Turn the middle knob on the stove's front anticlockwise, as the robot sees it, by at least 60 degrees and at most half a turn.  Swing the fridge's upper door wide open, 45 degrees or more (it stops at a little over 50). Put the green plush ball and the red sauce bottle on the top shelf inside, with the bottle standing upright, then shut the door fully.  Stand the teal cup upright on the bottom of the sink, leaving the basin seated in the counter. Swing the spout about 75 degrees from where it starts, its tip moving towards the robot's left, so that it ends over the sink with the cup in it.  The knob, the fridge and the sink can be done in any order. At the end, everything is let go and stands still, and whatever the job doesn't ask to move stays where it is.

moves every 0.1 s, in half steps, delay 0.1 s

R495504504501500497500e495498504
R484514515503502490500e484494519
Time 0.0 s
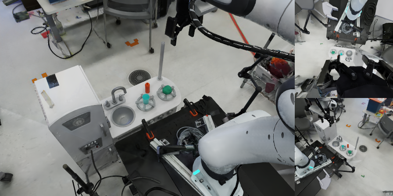C556 R533634399500599486422491438088e577571298

R466532533505504479500e464490540
R443554552508508467500e443486567
R416578571513508456500e419484596
R388600582516506453500e402490622
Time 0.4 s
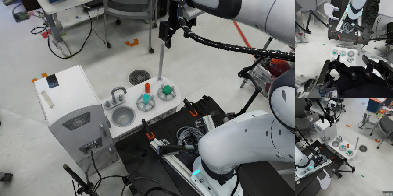C556 R526640402511599490420503440088e572570304

R357622586519502454500e390500646
R327644578521500460500e383514664
R298662560521496470500e384530676
R272672533519494484500e389548678
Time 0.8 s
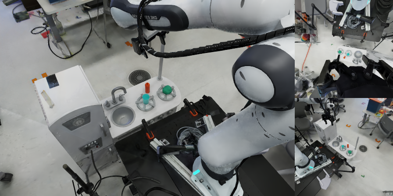C556 R507658409531595499424524440088e560570318

R332622520512496493500e421542634
R321618497508496505500e431554632
R304612478507498517500e441566628
R271614448505498528500e441578635
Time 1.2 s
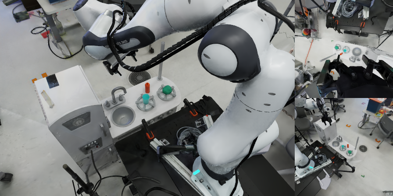C556 R478680408535593507428532438088e547576338

R254608415497502537500e443590636
R264586401491506542500e452596630
R288556407487512544500e464594617
R320528424484514543500e475586600
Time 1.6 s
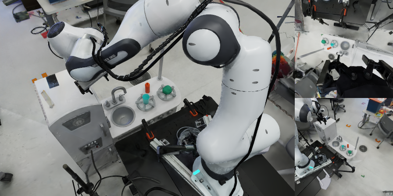C556 R445695393519598508425520437088e539586354

R359508446484516536500e484574579
R402498469487514527500e492554557
R443496492491510516500e497536537
R469496503497506510500
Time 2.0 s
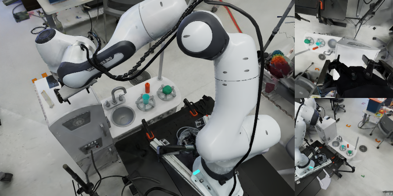C556 R425698382504600501420503440088e536595364

R482496509500504504500
R488494509
R491494510
R493494509
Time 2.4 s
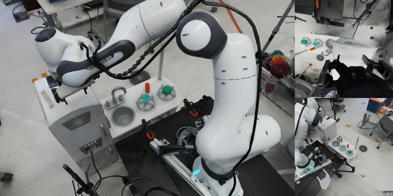C556 R423698382501600499419500441088e536597366

R495496508
R498498505
hold
hold
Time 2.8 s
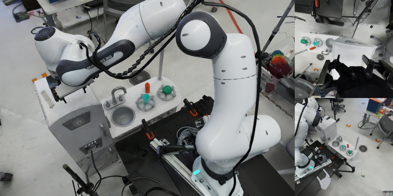C556 R422697383500600500419500442088e536597366

hold
hold
hold
R504516499500500500460
R506532498500500500460
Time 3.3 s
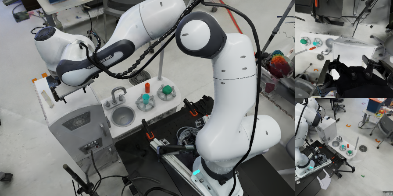C556 R422697383500600500419500442087e536597367

R507556495500500500460
R508574493500500500460
R509586490501500502460
R508590486501498502460
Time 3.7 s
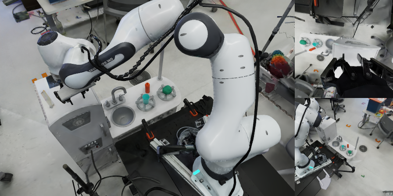C556 R423705383501600499418500442044e535600369

R520568462501498502460
R530542439503500501466
R528518444503500503476
R535504435505500502487
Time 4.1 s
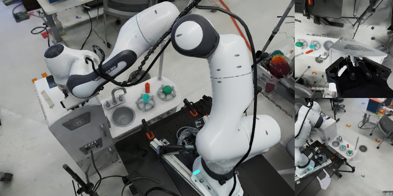C556 R425714378501600498419499442008e535602370

R544496427
R545494439
R545496429
R542498421
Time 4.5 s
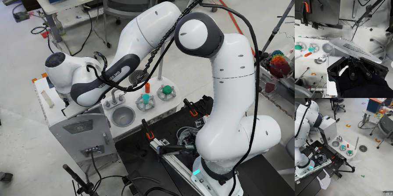C556 R427714369500600498419499442000e536599369

R537498434
R531498426
R526500419
R523500437
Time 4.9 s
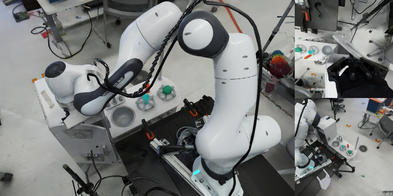C556 R430713357500600498419499442000e537596365

R517500438
R511502440
R507500446
R506502450
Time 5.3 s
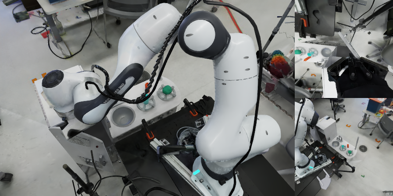C556 R430713349500600498419499441000e536595363

R516490481
R526478511
R538462543
R551452564
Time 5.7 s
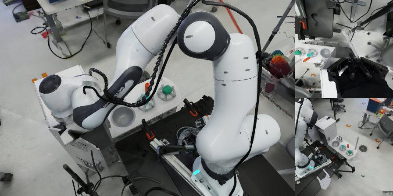C556 R430712347500600499418499442000e537593362

R556452566
R561460562503500497500
R561470551
R559478541502500495500
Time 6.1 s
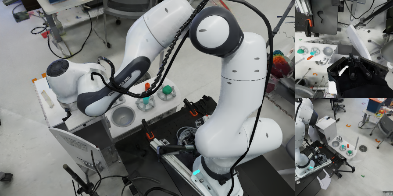C556 R434706356498600499417498444000e543590362

R554482533
R545488523
R541490518
R537492513
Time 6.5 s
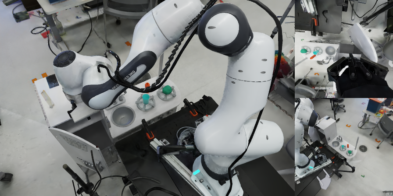C556 R438703361498600499417498445000e548588362

R536490514502498495500
R536490514
R536492514
R536492514
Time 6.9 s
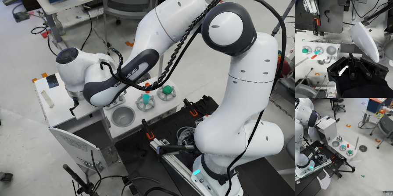C556 R440702364498600498417498445000e550587361

R532494511502498495500
R528496506
R525498503
R523498499
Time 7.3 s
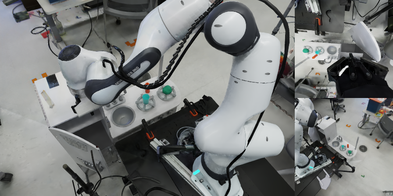C556 R441701365498600499416498445000e551586360

R523498499
R520498503
R515496505
R508496505
